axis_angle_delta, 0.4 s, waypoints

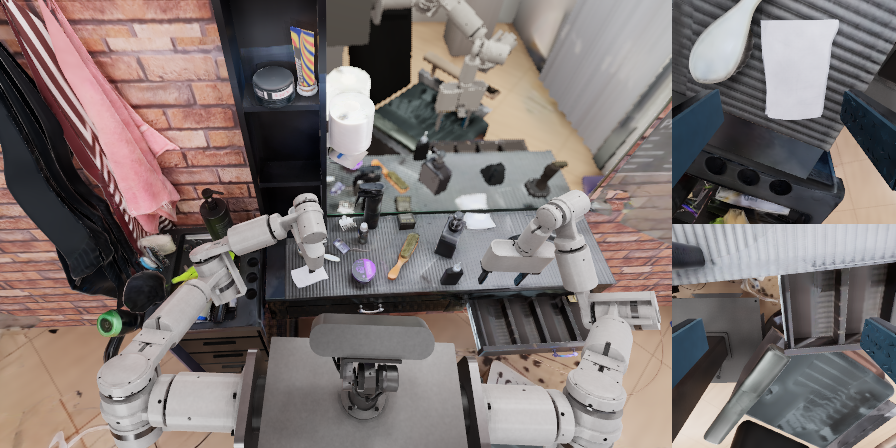R 405 -422 120, -1 0 -100, 0 -100 0, 94. L 462 139 101, 8 4 -100, -89 -45 -9, 71. Camera -128 48 1168, 56 1 -83, 3 -100 2

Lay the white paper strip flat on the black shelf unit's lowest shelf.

right position: 0.0 0.0 0.0
left position: 1.2 0.4 -3.5; rotation: 0.30 -0.89 -0.34 1.2; gripper: 2.1
